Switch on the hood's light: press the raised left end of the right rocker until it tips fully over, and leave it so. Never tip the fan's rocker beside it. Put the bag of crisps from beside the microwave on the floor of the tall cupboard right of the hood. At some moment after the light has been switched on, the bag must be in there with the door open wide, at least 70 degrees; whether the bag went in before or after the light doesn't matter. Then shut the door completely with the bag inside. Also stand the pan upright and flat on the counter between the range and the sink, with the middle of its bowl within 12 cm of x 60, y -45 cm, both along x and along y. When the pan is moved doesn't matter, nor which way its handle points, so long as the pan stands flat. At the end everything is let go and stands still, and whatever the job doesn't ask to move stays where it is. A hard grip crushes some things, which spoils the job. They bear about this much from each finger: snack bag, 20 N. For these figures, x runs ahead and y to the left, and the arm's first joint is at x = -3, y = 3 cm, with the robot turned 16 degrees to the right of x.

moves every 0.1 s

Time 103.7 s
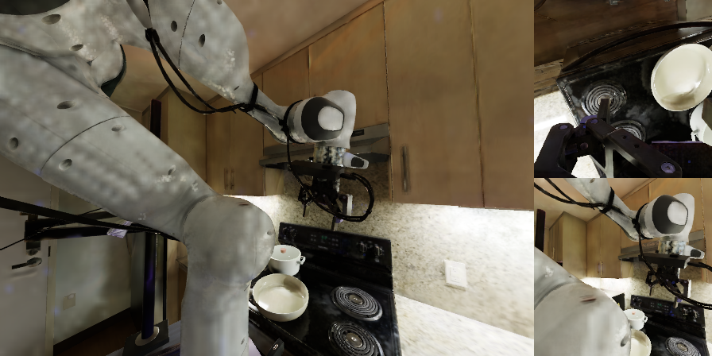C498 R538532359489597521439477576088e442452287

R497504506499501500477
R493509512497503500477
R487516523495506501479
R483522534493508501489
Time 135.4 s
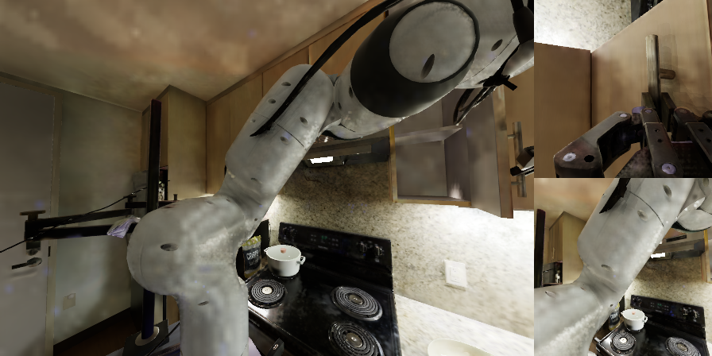C498 R669495347515548586402498518013e541467305

R508499502
R508499502501500498519
R508499502501500498519
R508499502501500498519
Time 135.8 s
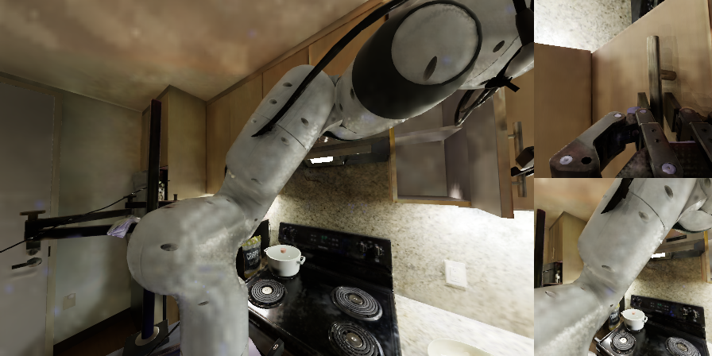C498 R670496347515548587402498518025e541468305

R507498502501500498511
R505496502
R503495501
R501495501
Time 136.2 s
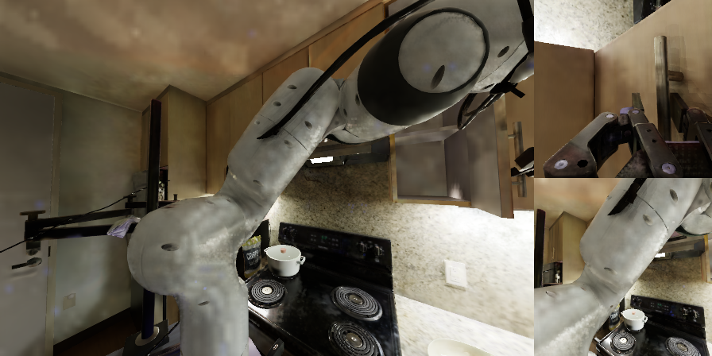C498 R672496347515547587402499518032e543469305

R500497501
hold
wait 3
R493496487
R487492473
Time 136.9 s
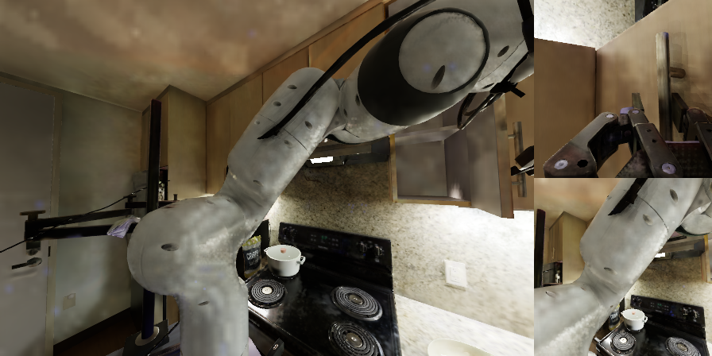C498 R672495347516547587402500519032e542469304

R481488461
R474484454
R469482453
R467483454
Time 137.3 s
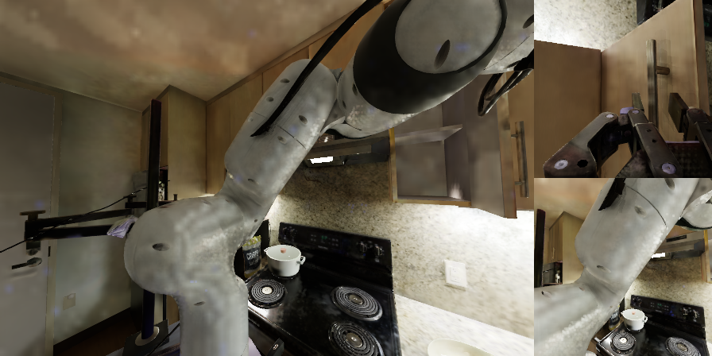C498 R669491333518547587402500520032e539467300

R457480477494501503468
R447477499489504505468
R436472520484507509471
R428468529480509511480
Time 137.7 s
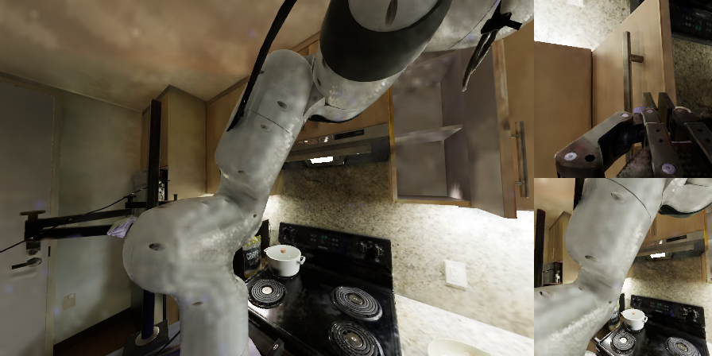C498 R659483332518553583403497523006e530457302

R426467532478511512489
R426468531479512512500
R432470532482513511500
R438473533484513510500
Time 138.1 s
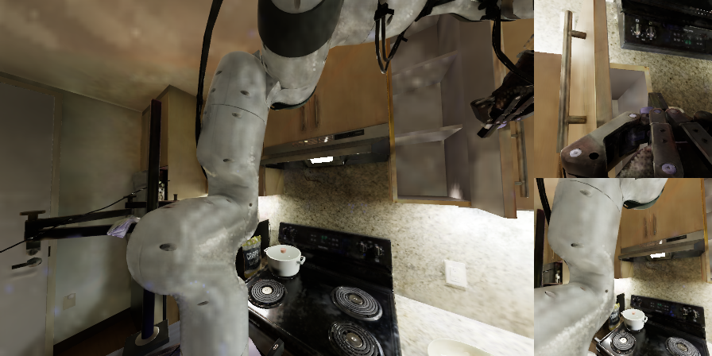C498 R641469345519569570406492533000e512444312

R448475539487513508500
R456476545489513506500
R465477551492513503500
R471478554494513501500
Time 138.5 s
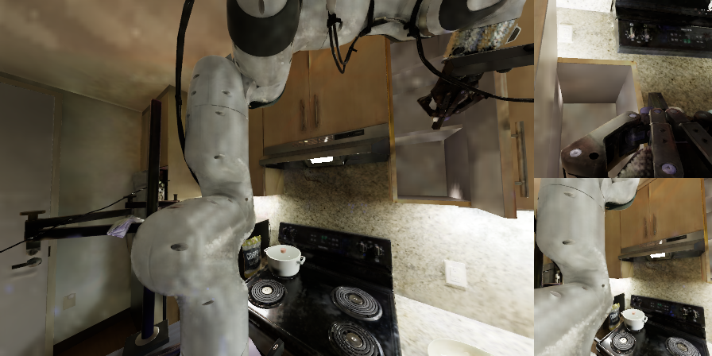C498 R630458362522576561411490544000e499439319

R476480555496514498500
R478481556497515496500
R477481556498516495500
R476481555498516494500
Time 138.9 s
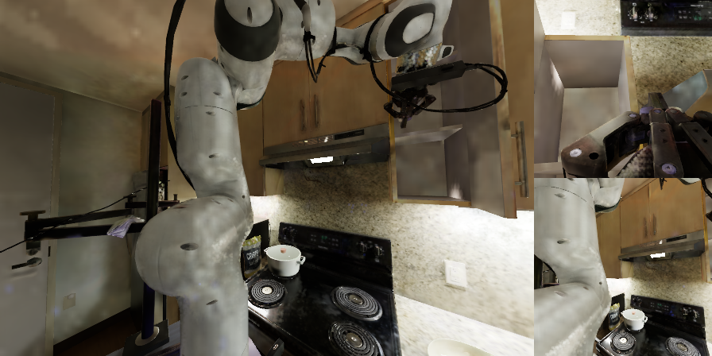C498 R625450383534574558417494556000e490438323

R472480553499517493500
R469479550500517492500
R465479547502516492500
R462478545503515491500
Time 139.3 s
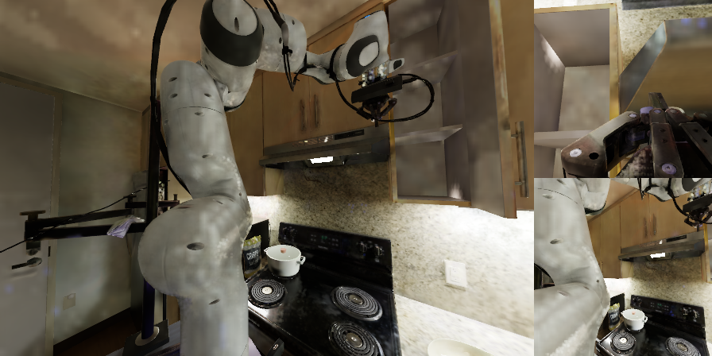C498 R617440403547569555426498567000e480437327

R461479543505514490500
R460480543506513489500e458503503
R463482544508512488500e461504502
R466484546510511486500
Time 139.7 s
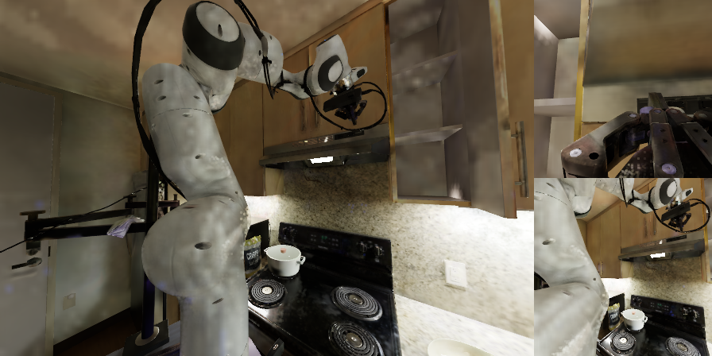C498 R605431421561556556433499574000e470438329

R475490542510509487500
R483495536509507487500
R491500524506506490500
R498501513504506492500
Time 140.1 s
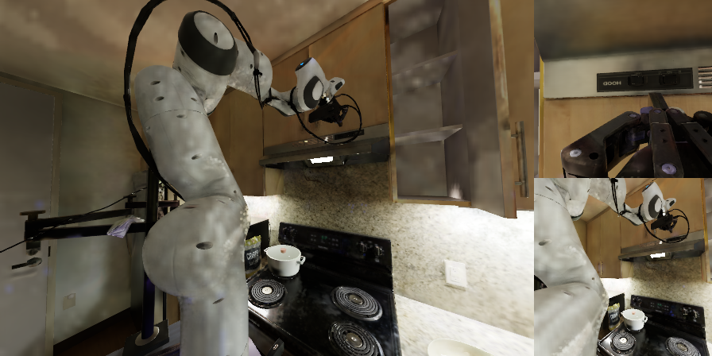C498 R598427436569542559436498577000e466439331

R502502502501505495500
R504503495499504497500
R504503491498504499500
R504503491498504499500
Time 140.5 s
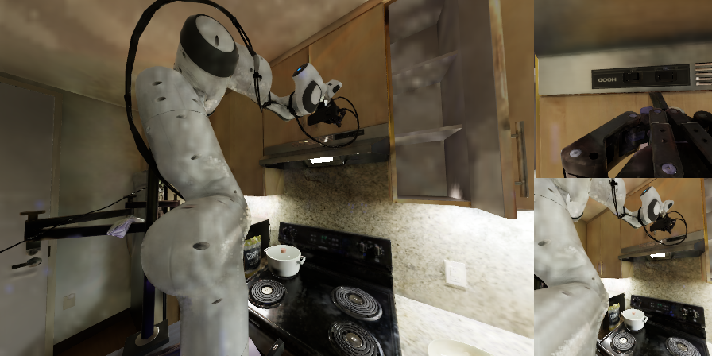C498 R598427437571539559437498578000e465439332

R503503491498503499500
R502503492498503499500
R502503493498503499500
R501503495
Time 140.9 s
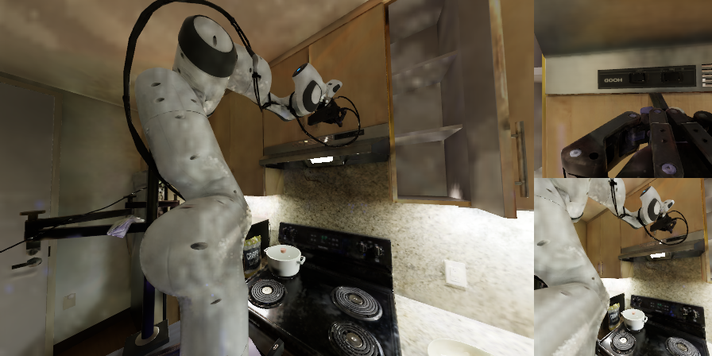C498 R599427436573539556439499579000e465439332

R500502497
hold
hold
hold
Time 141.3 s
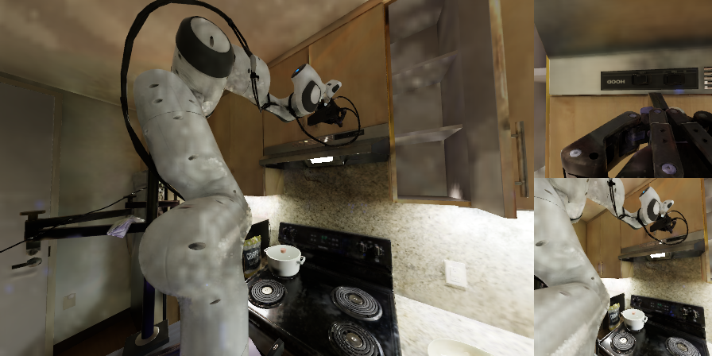C498 R599428435574539555440500580000e464439333

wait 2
R504503503
R508506505501499499500
R515511509502499498500
R521515513503499497500
R529521517504499496500
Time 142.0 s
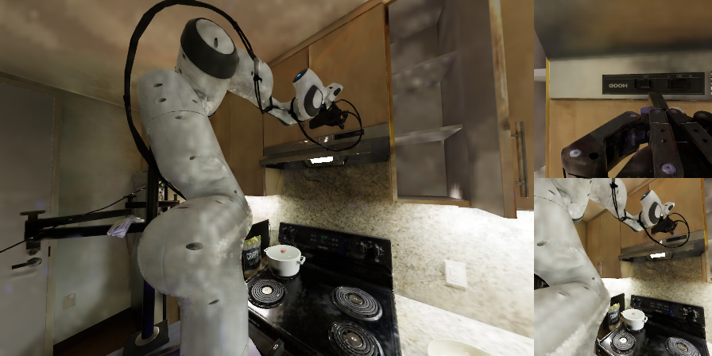C498 R602431436575536555440501580000e466439334

R535524521505499496500
R533520523504498497500
R530514524504498498500
R520504518503498499500
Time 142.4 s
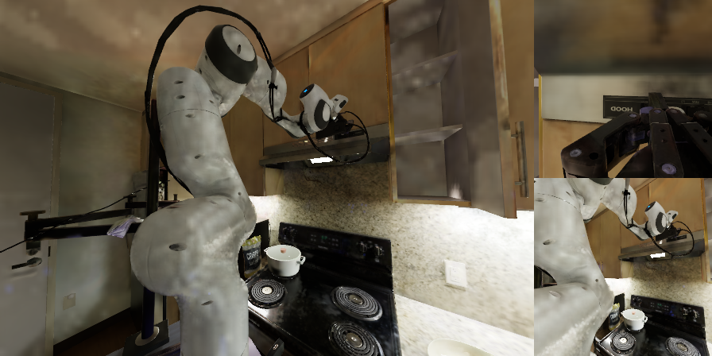C498 R611439442576533556441502580000e475439336

R512495513503498499500
R506490508503498500500
R503489506
R502490505
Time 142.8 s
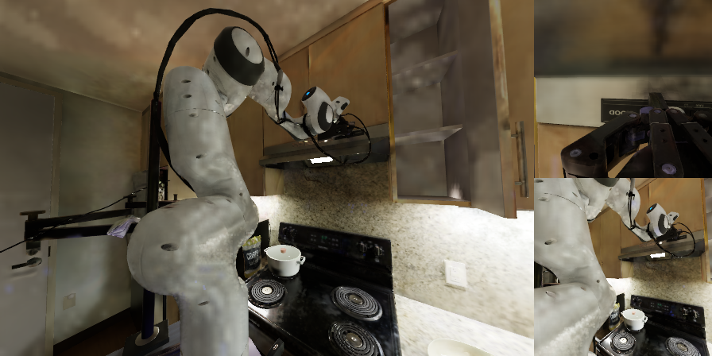C498 R612439443576531557440501580000e478439336

R502492504
R503494503
R503497502
R502500502
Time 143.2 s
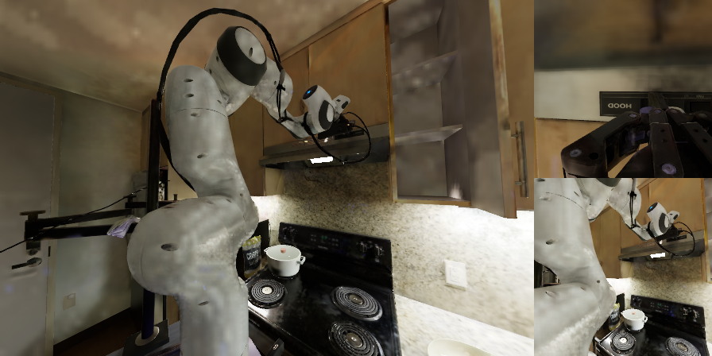C498 R613437444576530558439499580000e479439336

hold
R499502501
hold
hold
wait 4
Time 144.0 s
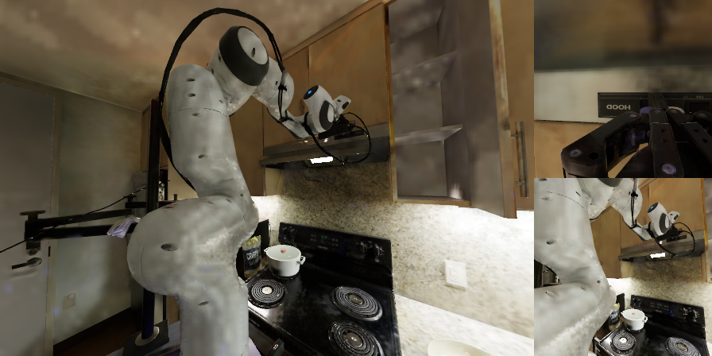C498 R613437444575531558439499579000e480439336

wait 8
R501500499
R502500500
R503500501
R504500502
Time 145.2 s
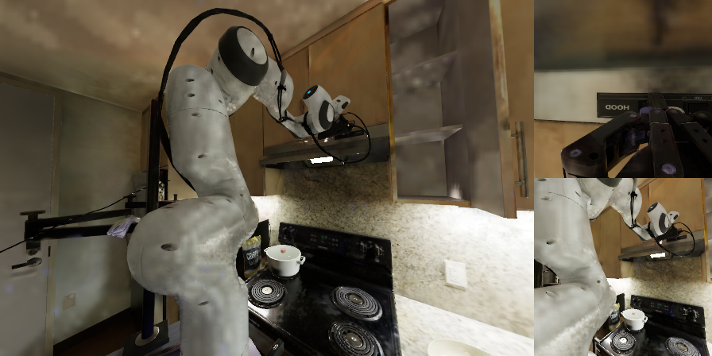C498 R613437444575531558439500579000e480439336

R504499502
R504499503
R504498504
R504498505
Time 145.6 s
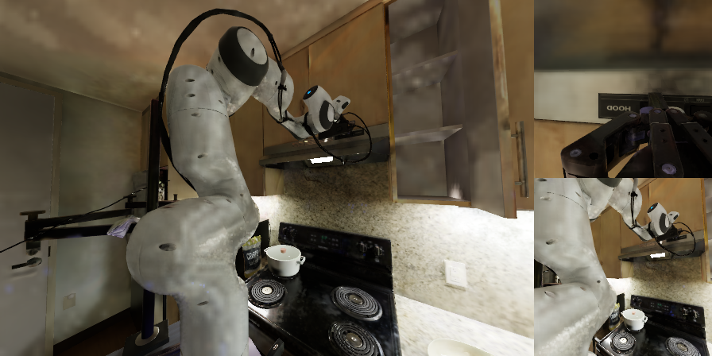C498 R613437444576531557439501579000e480439336

R504497506
R505497506
R505497506
R505497506
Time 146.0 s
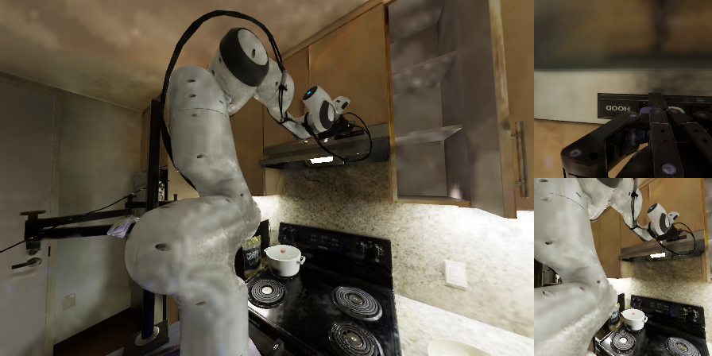C498 R614437445576531557439502580000e481439336

R505497506
R505497506
R505497507
R505497507
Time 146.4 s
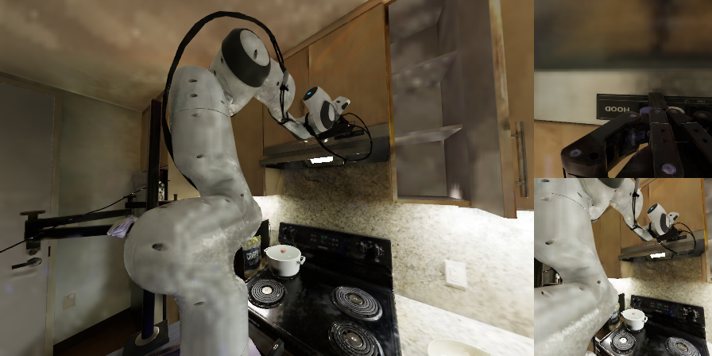C498 R614438446576531557440502580000e481439337

R505496506
R505496506
R505496506
R505496507
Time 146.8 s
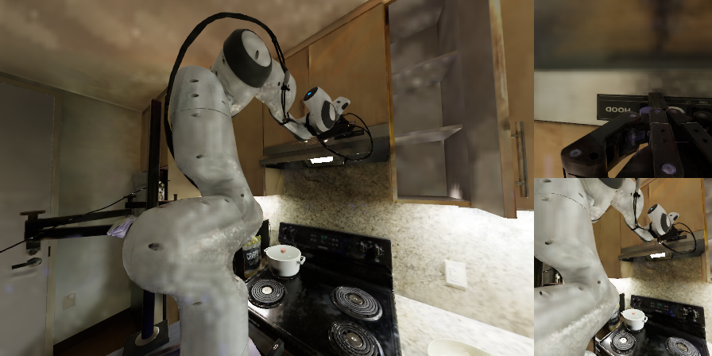C498 R615438446576532556440502580000e482439337

R504496508
R500500500500500500500
R500500500
hold
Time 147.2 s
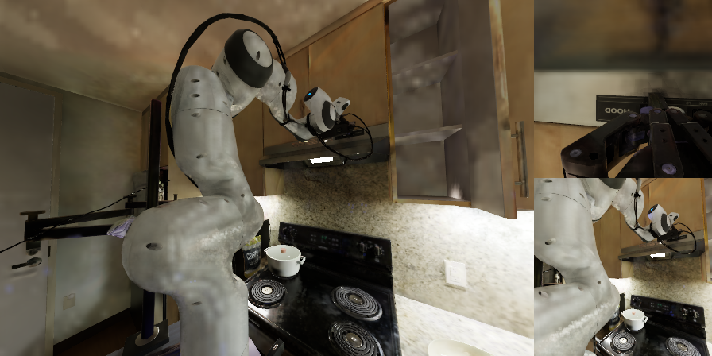C498 R615438446576532556440502580000e482439337

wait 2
R495497497
R491496494
R484494489
R479493485
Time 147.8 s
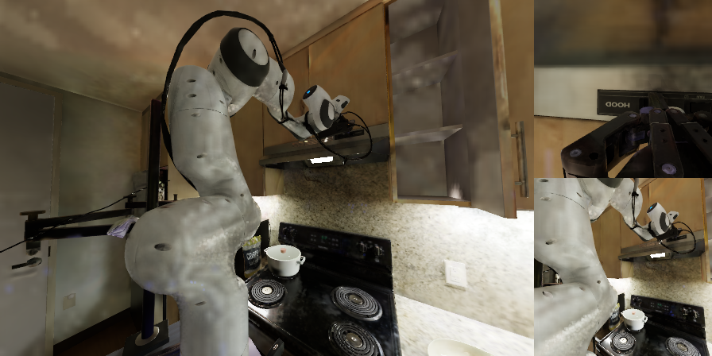C498 R613436445576531557440502580000e479439336

R470491479
R464490474
R456502471496500506540
R450515470491499512540
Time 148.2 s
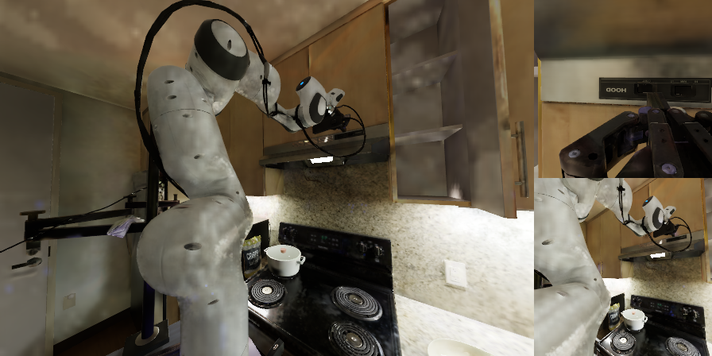C498 R603433438575535557439502579006e469439333

R445525470489497517540
R442530471488495519535
R439535474488493521526
R438540477489492521518
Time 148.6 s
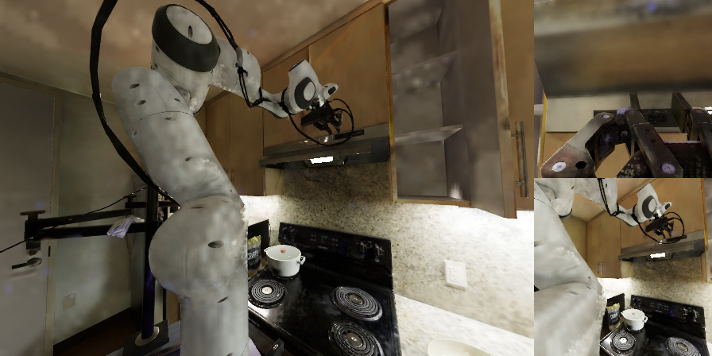C498 R586439430563556554436499576041e456441327

R437545484489491521509
R436549489490489520500
R437554497491488519500
R439557503492487517500
